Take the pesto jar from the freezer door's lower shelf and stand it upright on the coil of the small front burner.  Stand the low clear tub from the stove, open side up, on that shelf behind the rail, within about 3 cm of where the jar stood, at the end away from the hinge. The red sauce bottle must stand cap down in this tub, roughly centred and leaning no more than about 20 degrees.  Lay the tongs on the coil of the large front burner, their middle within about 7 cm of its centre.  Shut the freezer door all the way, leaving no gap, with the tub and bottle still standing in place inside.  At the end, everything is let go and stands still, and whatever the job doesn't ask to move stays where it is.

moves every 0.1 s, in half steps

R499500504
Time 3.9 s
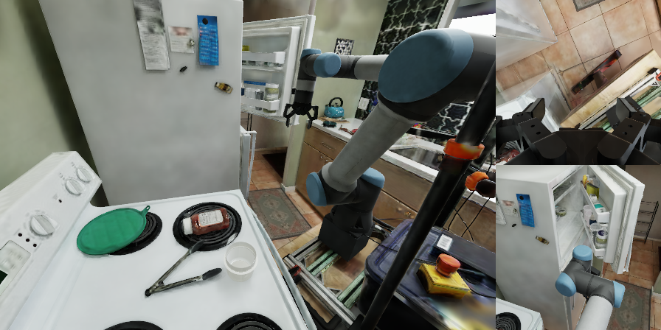C527 R560562470499600498600501491085

R497500516504498499500
R494500534511496499500
R489500551518494497500
R484500566522492496500
R478498579526490496500
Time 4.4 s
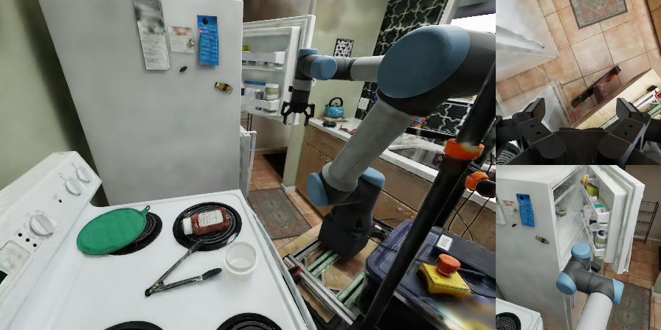C527 R558562480500599510600500494085

R475496589532488497500
R469492595535488496500
R463488600539488497500
R458482602540490498500
R455476599542490498500
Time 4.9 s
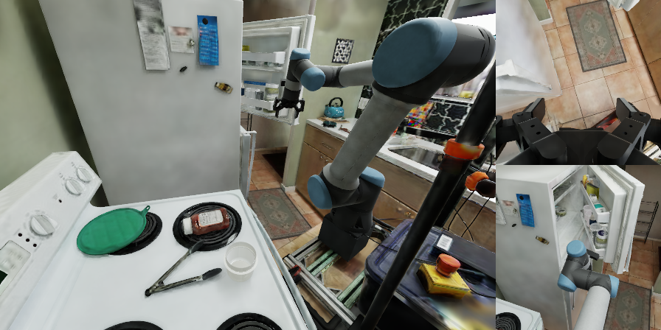C527 R551557503500592539600499503085

R452472596542490498500
R448470589544490499500
R446464580544492499500
R445462569544494501500
R448462559542494500500
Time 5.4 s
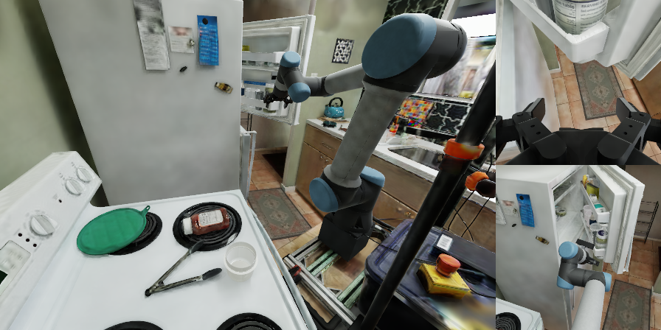C527 R539548522497573569600497508085

R451462550541494502500
R455464538539496504500
R458466529536498505500
R463472520532498506500
R469476513528498504500
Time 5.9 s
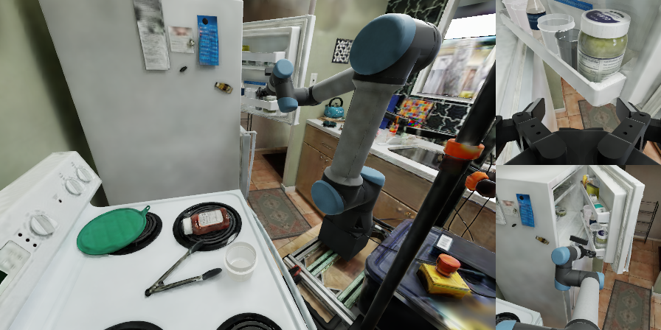C527 R530539530492549587600498510085

R475482507524498505500
R479486502518500503500
R484492499511500504500
R490498499506500502500
R496502499
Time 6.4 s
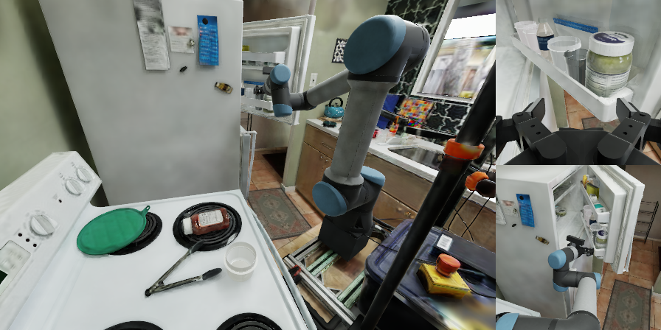C527 R526535531491538592600501510085

R499506498
R499508498
R499508498
R499506498
R499504498
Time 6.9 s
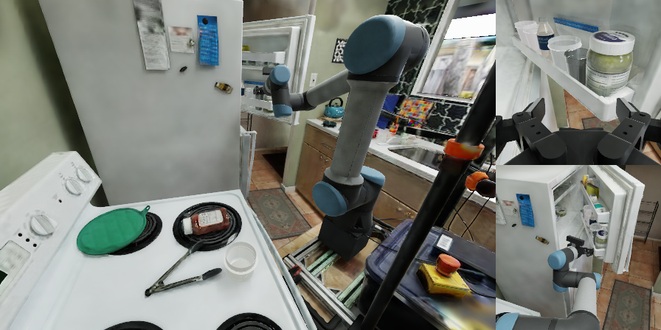C527 R526535531491538592600500510085

hold
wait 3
R495510509502498499500
R491518516504498499500
R487524521506496500500
R490520520
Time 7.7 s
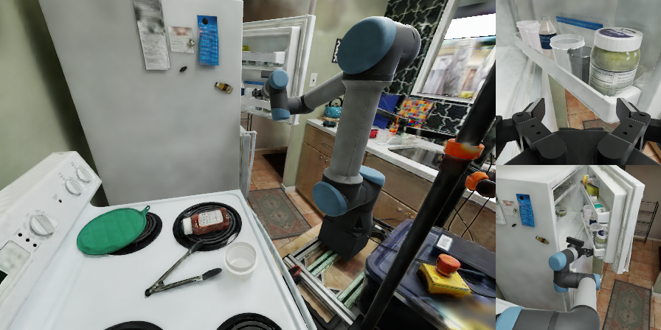C527 R524538533489535593599500511085

R489520522504496501500
R489520522504496501500
R489520524506496502500
R491518522
R491520522504498501500
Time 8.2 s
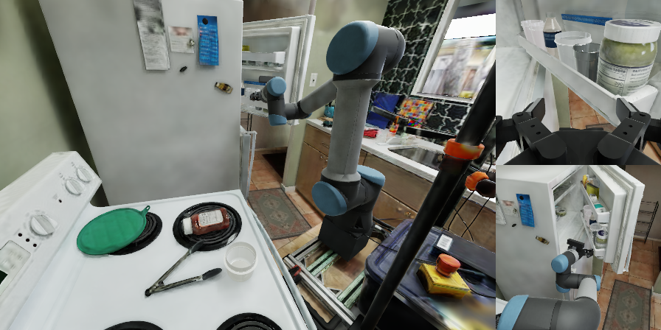C527 R521543537487533594599500514085

R490518524506498502500
R488520526506496500500
R490518524506498500500
R494516525504498501500
R496516526506498502500
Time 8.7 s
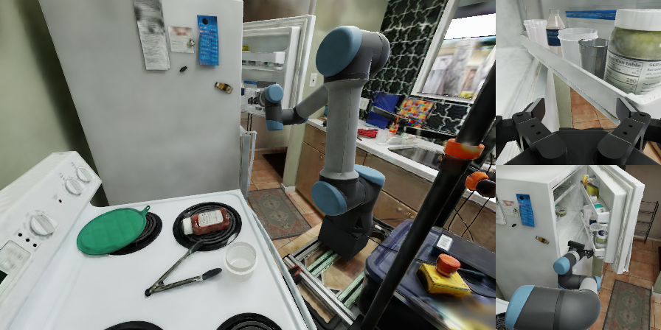C527 R519548542484529594599500516085

R497516530
R498516527506500502500
R508508528
R517504526504506501500
R524500530502508501500
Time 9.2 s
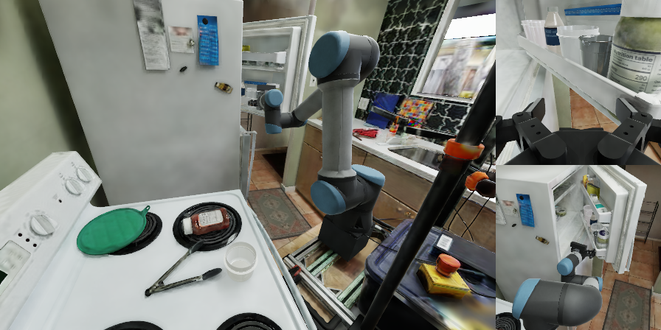C527 R520551547485527595599500516085

R523500526502508501500
R525498527502506501500
R528498525500506500500
R529498528500508500500
R528498525500508500500
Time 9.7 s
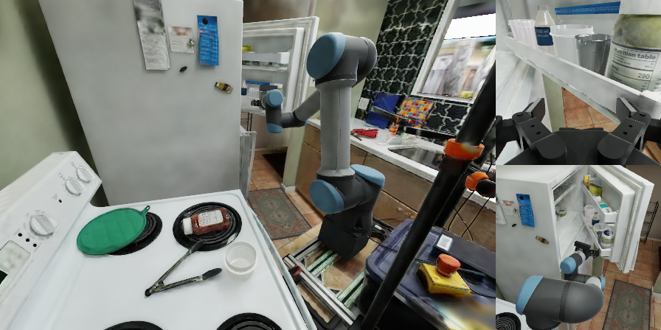C527 R525551552490527596599500511085

R526496525502508501500
R528496525502508501500
R529496528502510501500
R528496525500508500500
R528496525500508500500
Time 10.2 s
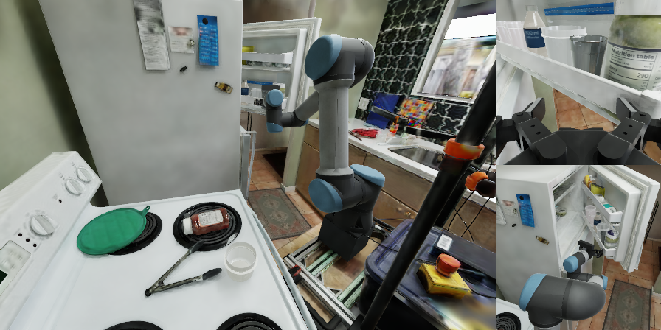C527 R530551556495526596600499505085

R528496525500508500500
R529496528502510501500
R527496527502508501500
R527496527502508501500
R527496527500508500500
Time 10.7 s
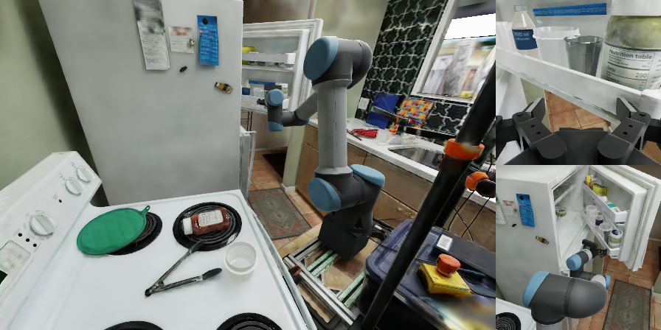C527 R535551561501526597600499499085

R529498528500510500500
R527498527499508502500
R525498527501508502500
R527496527500508500500
R527498529500508500500
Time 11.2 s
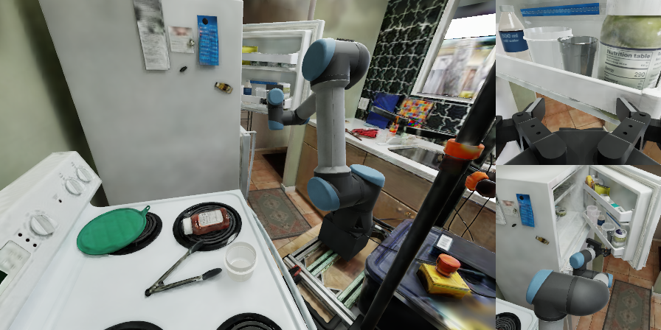C527 R540551566506526596600499494085

R527498527500508500500
R525498527502508501500
R527498527500508500500
R527498529500508500500
R525498529500508500500
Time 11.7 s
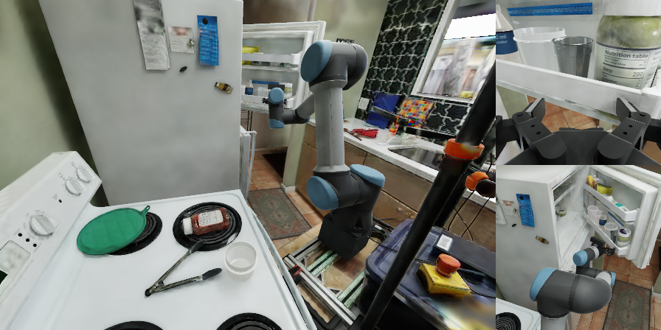C527 R545551571512526596599499488085

R525498529502508501500
R527498529502508501500
R529498530500508500500
R525498527500508500500
R535482528499510502500
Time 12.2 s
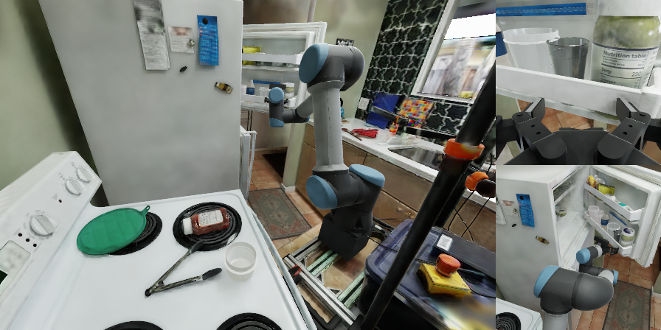C527 R549550577517526595599499483085

R546466529499512502500
R550434513496510501500
R544412493494506500500
R540396479493502502500
R540396479494502505500
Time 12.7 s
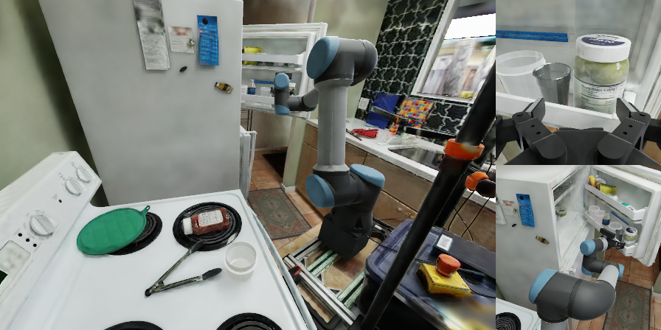C527 R558536577521531593598499478085

R540396479494502505500
R539396476495502503500
R526430485
R514466494
R506492502
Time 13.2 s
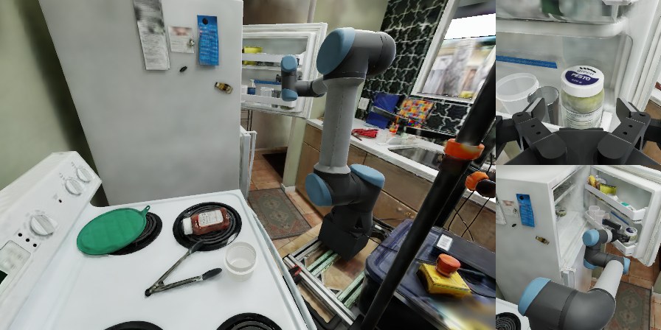C527 R563521573521534592597499478085

R506494502
R504494501
R504494501
R504494501
R502496501
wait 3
R509506545
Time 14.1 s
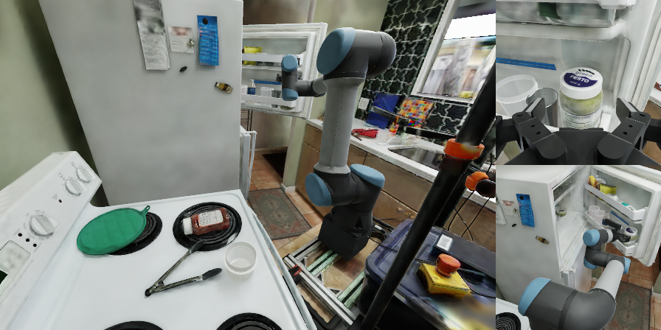C527 R564521574522534592597499477085

R530522628
R542534662
R531528610
R511514533
R500504500
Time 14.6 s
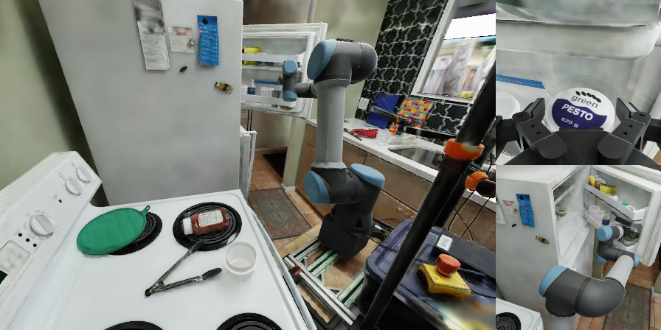C527 R569525595522533592597500477085

R500504500
R500504500
R498504499
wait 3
R499502502498500499460
R499502502498500499460
R499502502500500500460
R500502500500500500460
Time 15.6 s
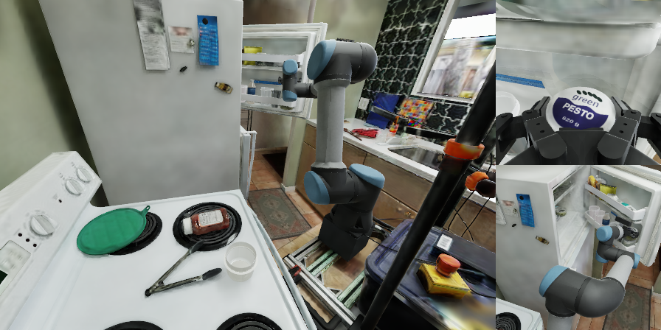C527 R569525595522534592597499477071

R500500500500500500460
R500502500498500499460
R499490498506500500490
R500476494513500498490
R498466487523500494490
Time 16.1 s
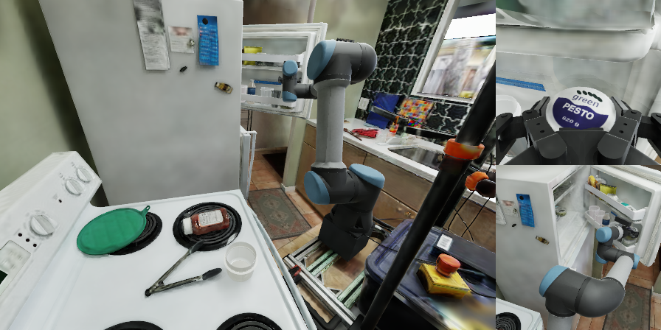C527 R569523594522529593597500477071

R496466484525500493490
R494470479527500494490
R495470475529500494490
R494474473529500494490
R494476473529500494490
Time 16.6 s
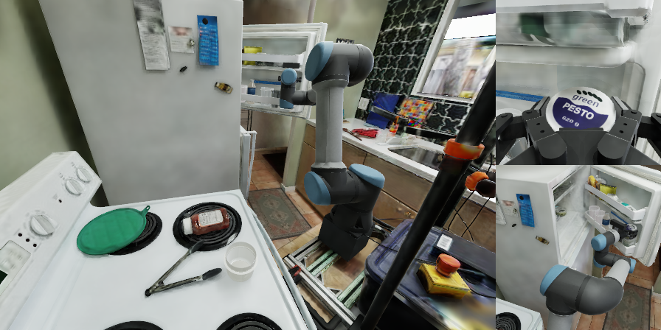C527 R568517590523508597597499477071

R492478472527500494490
R492480470527500494490
R490482470527500494490
R490484470526500496490
R490484470525500495490
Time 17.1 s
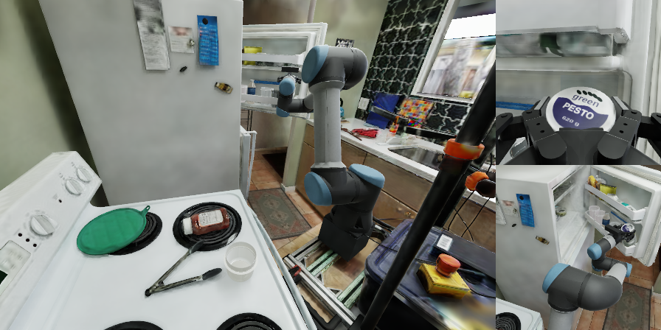C527 R566514583523488597597499477071

R490484470523500494490
R492482470518500495490
R492478472516500496490
R494472473511498499490
R492466472509498499490
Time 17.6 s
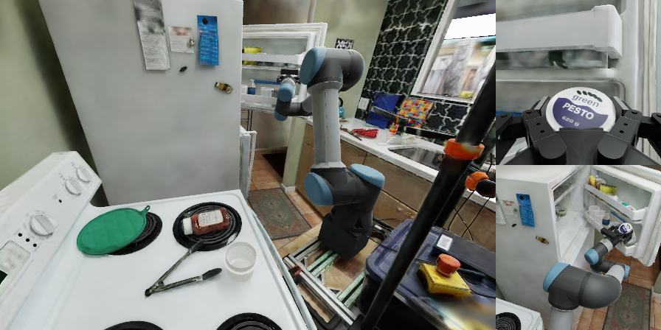C527 R565511578522476595597499477071

R492460470
R491456468
R490450459
R487450454
R485446441495500503490
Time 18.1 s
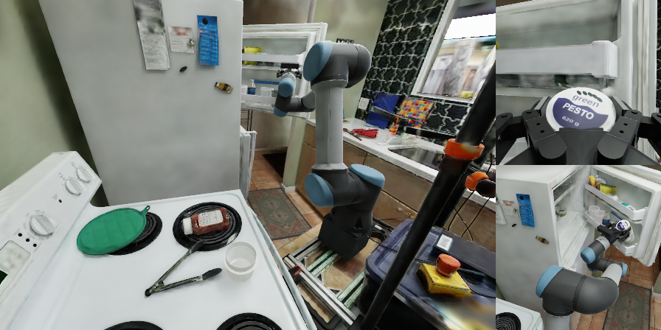C527 R563503570521476595597499478071

R483444434491500503490
R482438423479500506490
R482436421472500508490
R490454445479500506490
R496474472493500504490
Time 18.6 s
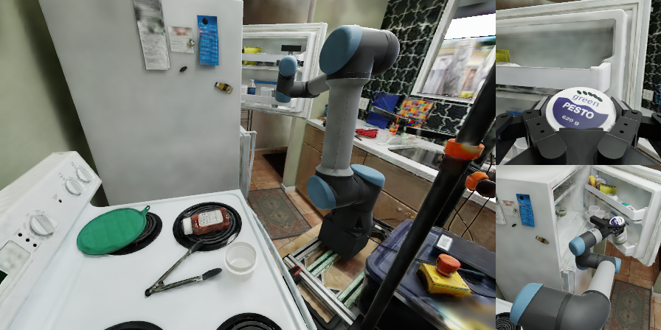C527 R559493557522492597597499477071

R499490496
R501490496
R501490496
R501490496
R501492498
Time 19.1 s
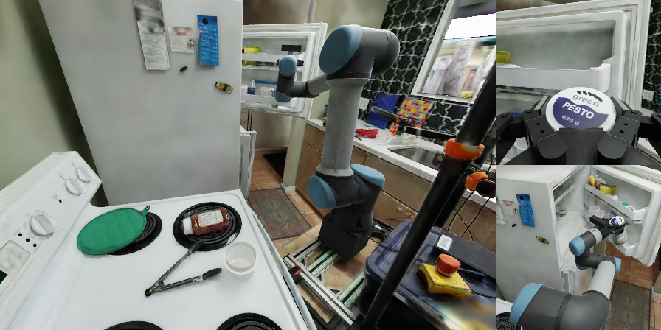C527 R559493557522492597597499478071

R501494498
R501496498
hold
hold
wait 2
R484500485498494499490
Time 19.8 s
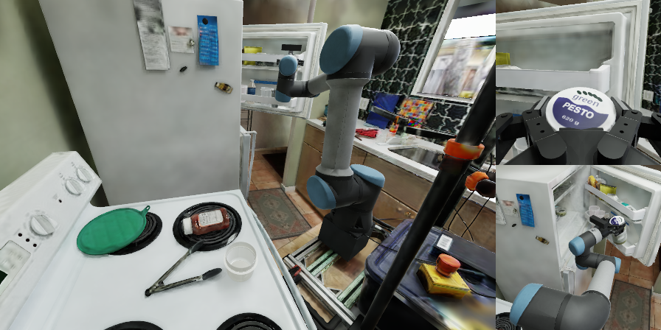C527 R559492556522492597597500478071

R439508441492480500490
R383524376484460499490
R344550312473444498490
R338574264468434496490
R354598240466432496490
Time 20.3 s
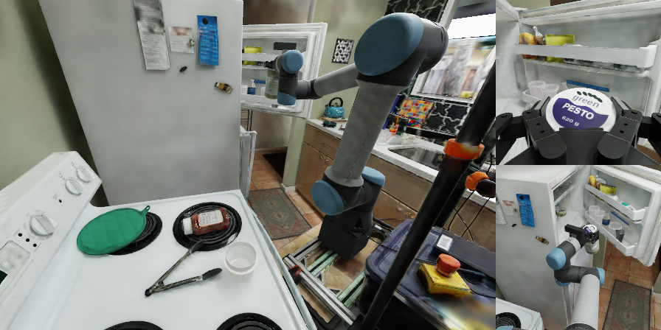C527 R532501521486508599599497514071

R414570329478456497490
R438574343478462497490
R455572361480466498490
R457578355480466498490
R481538433492484500490
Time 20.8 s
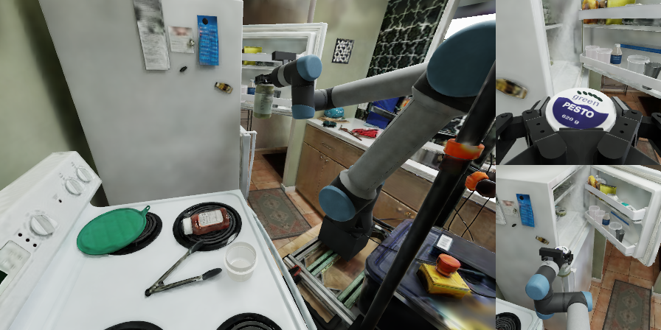C527 R519517486459523588591501542071

R495512484
R498504499
R500506500
R500506500
R499506502
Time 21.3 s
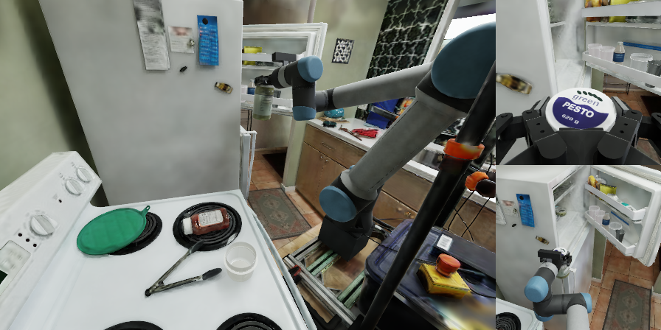C527 R518518485458524588590501543071

hold
hold
hold
R487506494498494499490
R448520473499482498490
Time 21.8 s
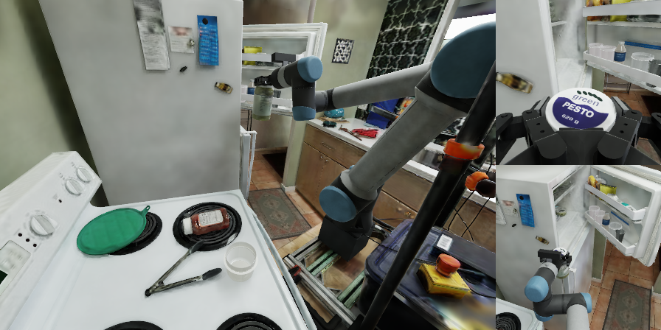C527 R517519485456524587589501545071

R392542437497462495490
R335566389498440493490
R300586334496420493490
R285604273497406491490
R362572336498436493490
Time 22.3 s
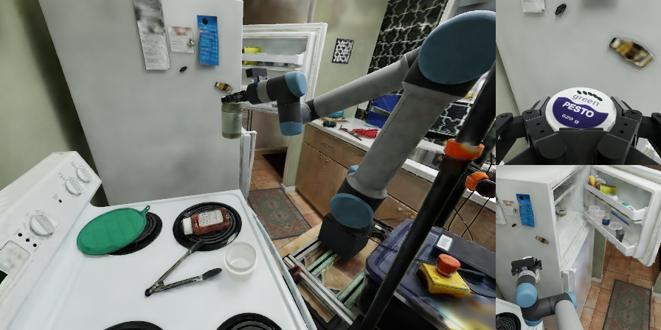C527 R479535453420529553555498584071

R375582294500430494490
R386596233499414496490
R401588256499424496490
R441590231499420498490
R479598188498412499490
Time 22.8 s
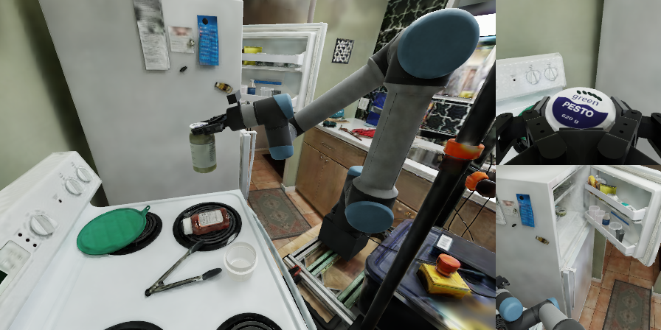C527 R459553401405532501501498600071

R486590219498420499490
R533586222498422499490
R578590206498416501490
R574580238498424501490
R607570269497430503490
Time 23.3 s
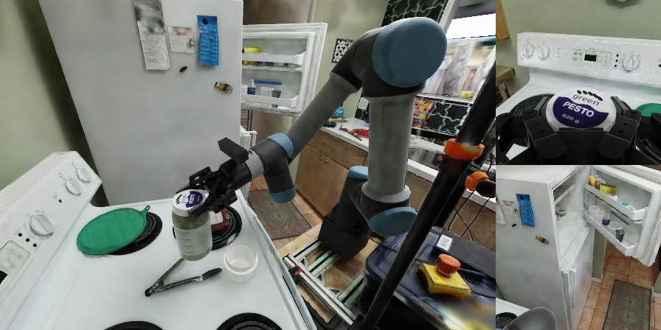C527 R468573337423531444441499581071

R637568280495430503490
R623564304496438501490
R625552346496446501490
R627546372495450503490
R651552356495444503490
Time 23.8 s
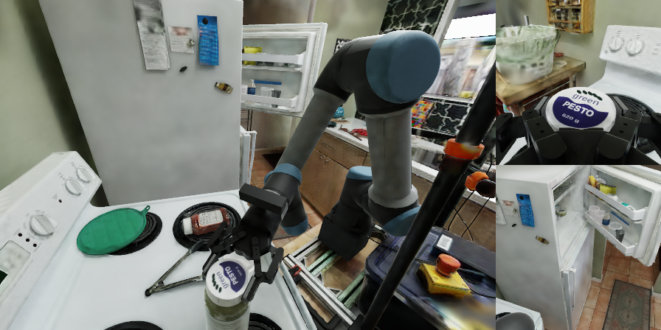C527 R498586297456527414411500545071

R601532416496464501490
R547514464498484499490
R513504491
R503502497
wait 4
R502502501
R502504501
R502504501498500501490
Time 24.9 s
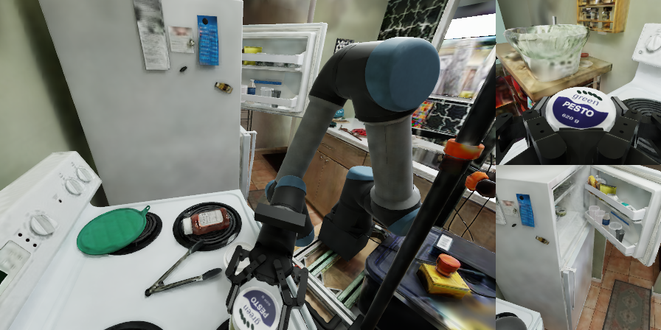C527 R507589290466525409406500535071

R499506502
R499504502
R499504502
R499504502498502501490
R499506504
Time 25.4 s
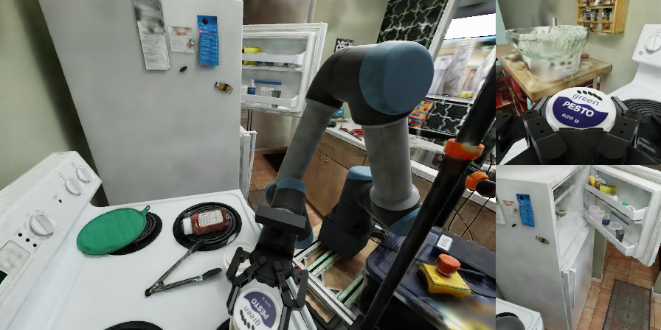C527 R507590290466524409406500535071

R499506504
hold
R499504502
R499504502
R499506502
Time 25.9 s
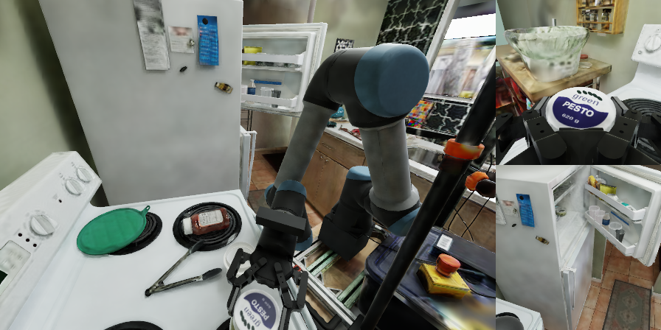C527 R507591290466523409406500535071

R498506501
R498506501
R498504501
R499504502
R499506502
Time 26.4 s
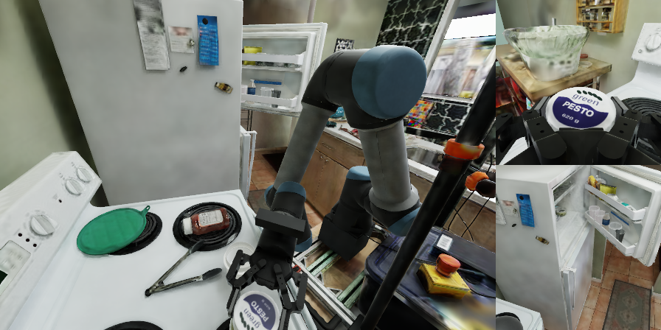C527 R507592290466523409406500535071

R499506502
R499504502
R500500500
hold
hold
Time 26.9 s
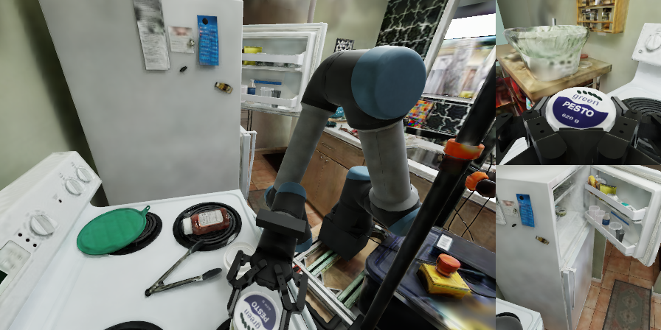C527 R507592290465523409406500535071

hold
hold
R499500502500500500514
R500500500500500500514
R500500500500500500514
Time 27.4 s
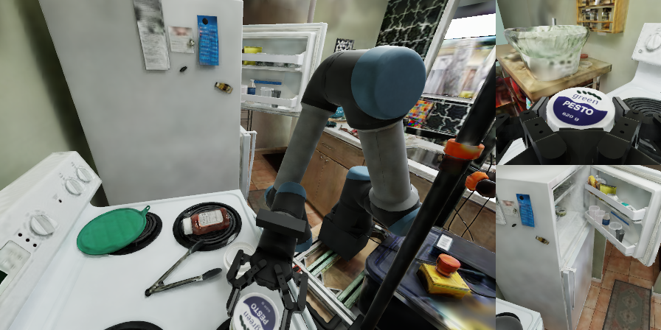C527 R507592290465523409407500535080

R500500500500500500510
R501478504
R503458509
R508438521
R511436531
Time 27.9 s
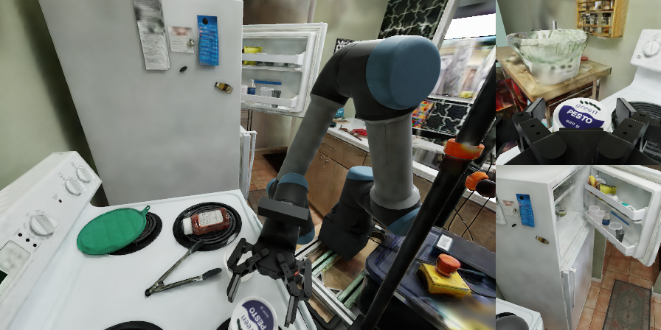C527 R508585292466523409406500535085

R516432545
R518430551
R512454537
R505480516
hold
